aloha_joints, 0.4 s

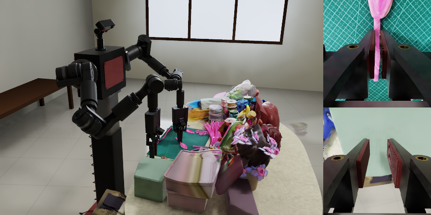R joints -75 44 115 -109 69 129 35, 444 -438 168, 0 0 -100, -1 -100 0, 22. L joints 18 94 -32 -59 -60 90 -29, 433 38 21, 1 0 -100, -74 -67 0, 5. Camera 939 -1677 888, -32 88 -34, 94 34 0
[0.311, 1.641, -0.554, -1.026, -1.047, 1.576, -0.512, 0.06, -1.306, 0.760, 2.009, -1.901, 1.206, 2.244, 0.604, 0.26]

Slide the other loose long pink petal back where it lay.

[0.309, 1.647, -0.550, -1.016, -1.047, 1.568, -0.508, 0.25, -1.306, 0.760, 2.009, -1.901, 1.206, 2.244, 0.604, 0.26]
